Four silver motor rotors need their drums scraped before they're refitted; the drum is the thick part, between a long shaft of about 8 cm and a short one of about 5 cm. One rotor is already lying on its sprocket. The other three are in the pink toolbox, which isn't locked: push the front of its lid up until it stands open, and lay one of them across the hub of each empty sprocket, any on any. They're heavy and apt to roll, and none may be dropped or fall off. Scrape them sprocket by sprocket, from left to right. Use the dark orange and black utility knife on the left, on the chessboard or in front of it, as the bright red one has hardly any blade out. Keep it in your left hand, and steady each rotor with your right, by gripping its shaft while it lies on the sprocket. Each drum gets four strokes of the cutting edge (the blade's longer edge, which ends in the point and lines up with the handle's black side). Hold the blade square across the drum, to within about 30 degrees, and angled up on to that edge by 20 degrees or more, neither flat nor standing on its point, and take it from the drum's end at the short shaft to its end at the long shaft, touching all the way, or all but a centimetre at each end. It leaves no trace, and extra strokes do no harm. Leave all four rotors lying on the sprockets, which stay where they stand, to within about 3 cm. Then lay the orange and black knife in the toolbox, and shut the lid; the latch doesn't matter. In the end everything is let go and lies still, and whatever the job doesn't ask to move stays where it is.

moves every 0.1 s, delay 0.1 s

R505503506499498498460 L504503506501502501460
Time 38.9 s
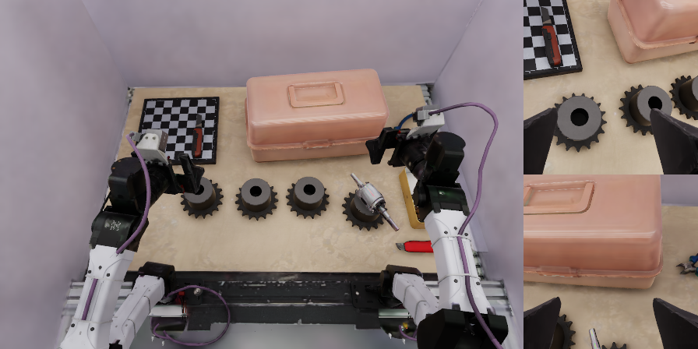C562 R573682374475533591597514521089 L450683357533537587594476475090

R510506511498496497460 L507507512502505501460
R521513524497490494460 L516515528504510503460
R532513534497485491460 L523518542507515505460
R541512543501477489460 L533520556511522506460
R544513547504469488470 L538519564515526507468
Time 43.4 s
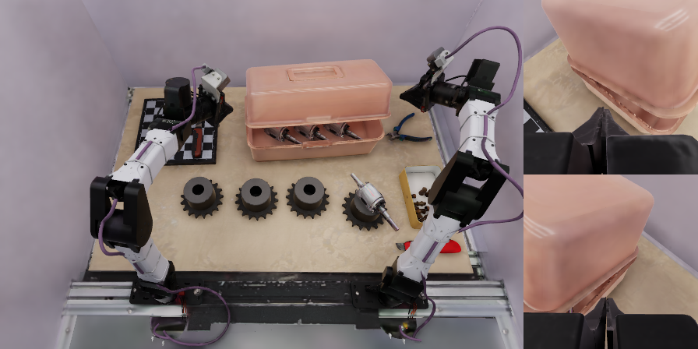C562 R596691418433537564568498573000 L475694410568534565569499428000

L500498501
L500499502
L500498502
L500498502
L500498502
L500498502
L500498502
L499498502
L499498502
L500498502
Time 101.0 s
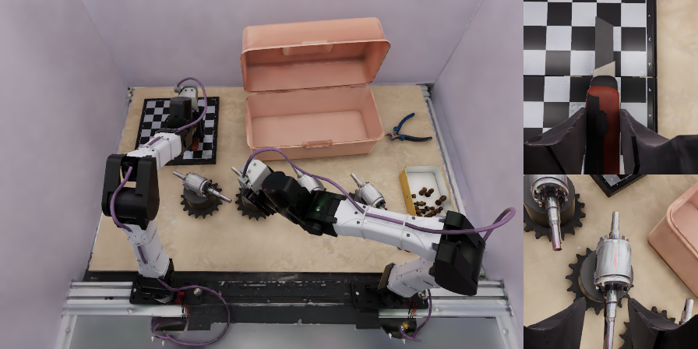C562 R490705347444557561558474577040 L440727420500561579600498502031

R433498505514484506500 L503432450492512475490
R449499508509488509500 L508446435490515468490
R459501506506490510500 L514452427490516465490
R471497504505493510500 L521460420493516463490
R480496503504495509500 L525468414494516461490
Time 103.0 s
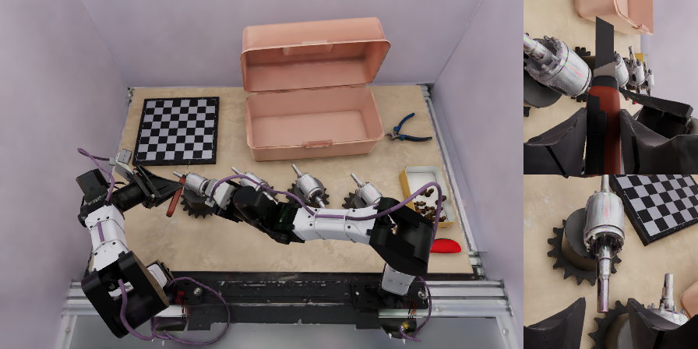C562 R468714348431546555543465583040 L441702354569529567542409497031

L507502494500504494490
L506502494500503495490
L505502496500502496490
L503500498
hold
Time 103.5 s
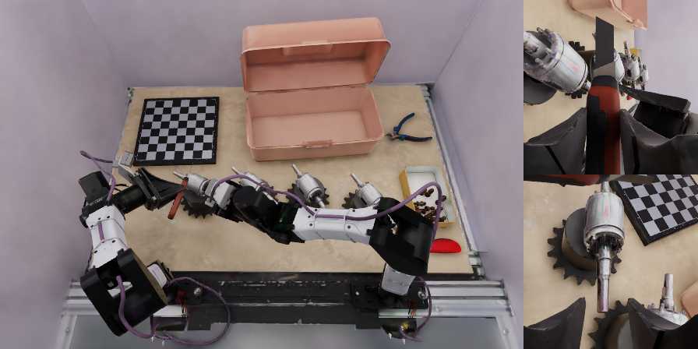C562 R468714348431546555543465583040 L442703352572526564537407496031

hold
hold
hold
hold
hold
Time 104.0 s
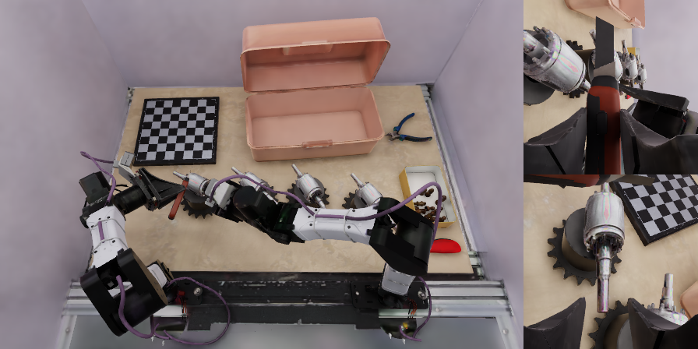C562 R468714348431546555543465583040 L442703352572525564536407495031

hold
hold
hold
R498506503499501499500 L497504501497499499490
R497513505499501497500 L494507503495498498490
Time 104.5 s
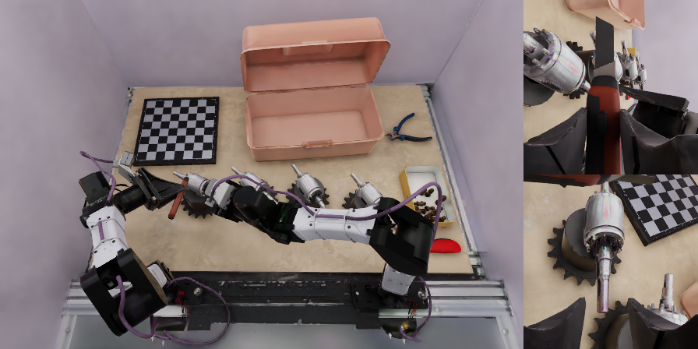C562 R468714348431546555543465583040 L442703352572525564536407495031

R495523508498501495500 L492511504493498496490
R495530509498502494500 L491513504492497495490
R496526509498502495500 L493511503493498496490
R498520509498502496500 L495508502495499497490
R501508508 L497504501497499499490
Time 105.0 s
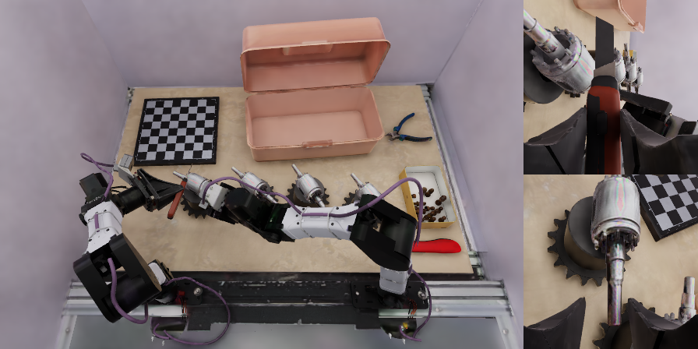C562 R465723349433551554541465584040 L440707354572526564531405504031

R502501507 L497502500
R503499505 L498500500
R504500504 L498500500
R504501504
R504501504
R504501504
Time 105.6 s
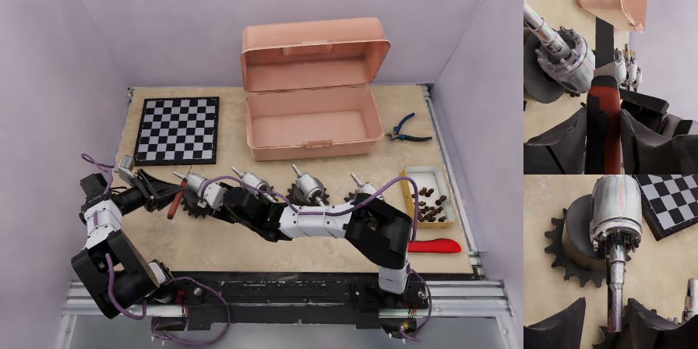C562 R465724351434552555542465584040 L440708354572527564530405506031

R503501502
hold
hold
hold
hold
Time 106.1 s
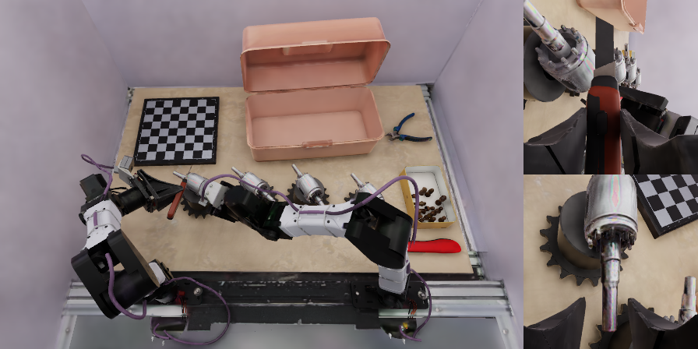C562 R465724351435552555542465584040 L440708353572527564529405507031

hold
R500499500500500500460
R500499499500500500460 L499499501
R500499499500500501475 L499499501
R499500499500499501485
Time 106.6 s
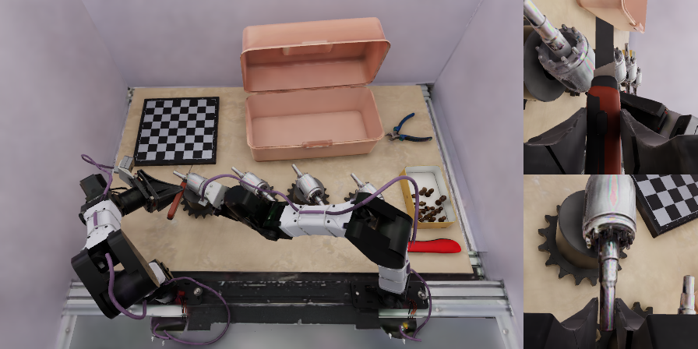C562 R466724352435552555542464583016 L440708353572527564529405507031

R499500499500499501485 L499499501
R499499499500499501485 L499499501
hold
L499499501
hold
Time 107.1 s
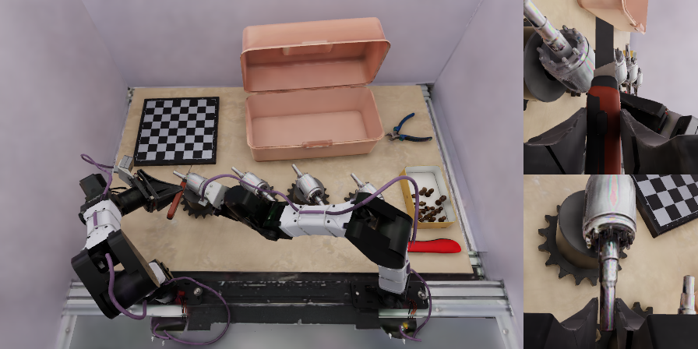C562 R466724352435552555542464583016 L440708354572527564530405507031

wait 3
L500505500497500498490
L499510500495500496490
L499513500493500494490
L499515500492500493490
L506510497494502495490
